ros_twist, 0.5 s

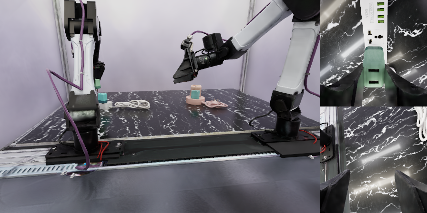R 252 2 172, 9 97 -24, 88 -19 -43, 65. L 449 363 135, 21 25 -95, 78 -62 1, 27. Camera -484 163 282, 95 -12 -30, -13 -99 0

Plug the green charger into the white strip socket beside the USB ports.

right_twist: {linear: {x: 0.000, y: 0.000, z: 0.000}, angular: {x: 0.00, y: 0.00, z: 0.00}}
right_gripper: {position: 0.066}
left_twist: {linear: {x: 0.001, y: 0.001, z: 0.000}, angular: {x: 0.00, y: -0.01, z: 0.00}}
left_gripper: {position: 0.000}
